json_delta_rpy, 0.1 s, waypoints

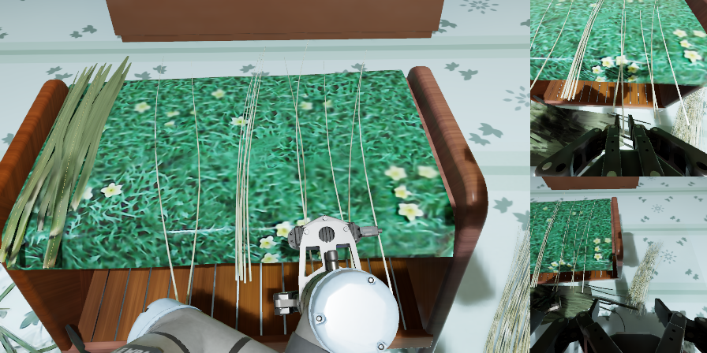R 378 -293 244, 48 1 -88, 0 -100 -1, 88. L 401 -15 13, 57 7 -82, 12 -99 0, 18. Camera -15 8 662, 71 7 -70, 6 -100 -5

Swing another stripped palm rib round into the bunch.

{"left": {"position": {"x": -0.6, "y": 0.5, "z": -3.4}, "rotation": {"roll": 0.1, "pitch": 0.2, "yaw": 0.0}}}
